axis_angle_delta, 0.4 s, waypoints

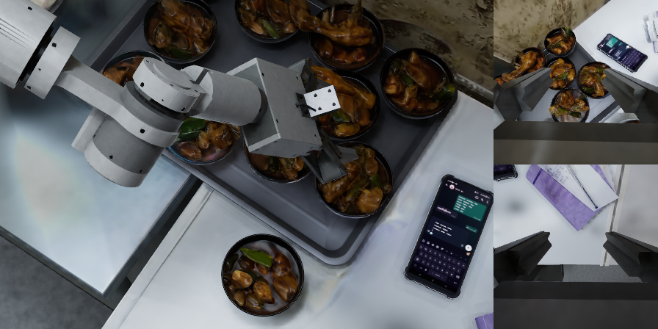R 406 -474 178, 3 1 -100, 0 -100 -1, 74. L 616 -51 153, 49 -32 -81, -65 -75 -10, 72. Camera 236 -162 1043, 29 19 -94, 55 -84 0

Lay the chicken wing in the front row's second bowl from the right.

right position: 0.0 0.0 0.0; rotation: -0.74 0.67 -0.02 0.1
left position: 5.6 3.9 0.3; rotation: -0.27 -0.30 -0.91 21.6; gripper: 7.4
